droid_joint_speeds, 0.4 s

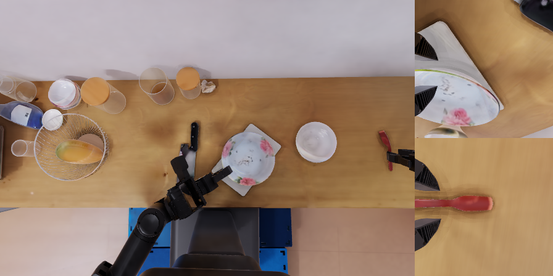R joints -5 -62 8 -62 -20 43 48, 337 -670 40, 25 5 -97, 19 -98 0, 38. L joints 22 17 -23 -118 92 32 41, 263 -37 56, 37 -62 -69, 35 -60 73, 34. Camera 295 7 917, 11 3 -99, 2 -100 -3

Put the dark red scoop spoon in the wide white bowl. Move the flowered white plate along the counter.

[-0.16, 0.10, 0.11, 0.19, 0.09, -0.08, 0.01, 1.00, -0.12, 0.00, -0.13, 0.15, -0.02, -0.09, -0.05, 1.00]
